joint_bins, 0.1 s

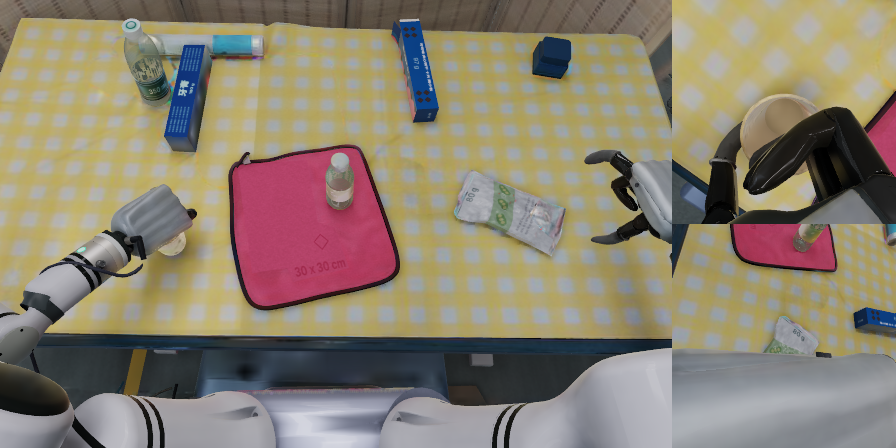R joints 10 -55 1 -92 -91 79 13, 332 -389 228, 27 57 -78, 92 10 39, 104, tips -18 68 140, -23 160 135, -30 87 92, -42 91 72, -59 88 68. L joints -28 -77 6 -88 89 59 56, 334 287 75, 16 14 -98, 67 -74 0, 65, tips 8 82 130, 24 137 140, 32 81 94, 39 80 74, 53 87 60. Camera 12 13 855, 40 -3 -92, 1 -100 4

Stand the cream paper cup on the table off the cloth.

128 128 128 128 128 128 128 255 128 128 128 128 128 128 128 128 128 128 128 128 128 128 128 129 125 129 132 129 129 126 150 128 128 128 128 128 128 128 128 128 128 128 128 128 128 128
